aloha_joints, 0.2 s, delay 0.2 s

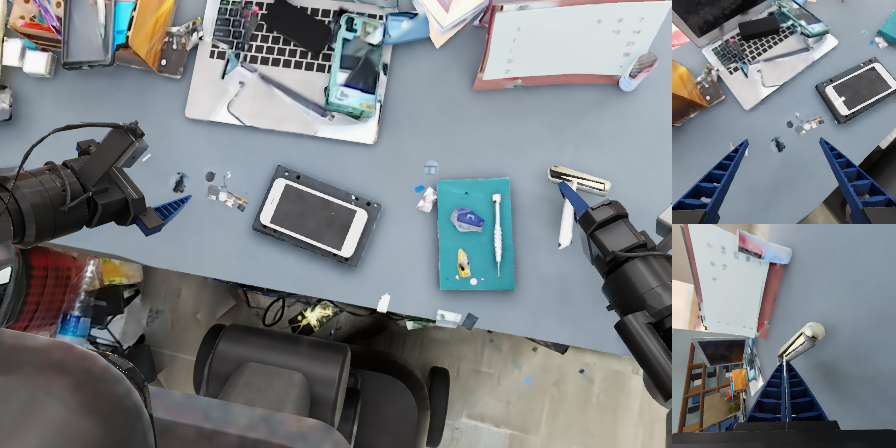R joints 4 -51 13 -65 34 -39 56, 360 -364 53, 73 46 -51, -34 -39 -85, 2. L joints 0 71 -39 -127 -149 -34 -111, 286 213 98, 46 -36 -81, -61 -79 0, 100. Camera 183 -169 863, 9 15 -98, 17 -98 -13
[-0.005, 1.245, -0.681, -2.214, -2.606, -0.593, -1.942, 0.99, 0.067, -0.889, 0.234, -1.135, 0.597, -0.675, 0.985, 0.02]

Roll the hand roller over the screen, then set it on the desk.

[-0.005, 1.245, -0.681, -2.214, -2.606, -0.593, -1.942, 1.00, 0.021, -0.836, 0.222, -1.039, 0.590, -0.706, 0.941, 0.00]
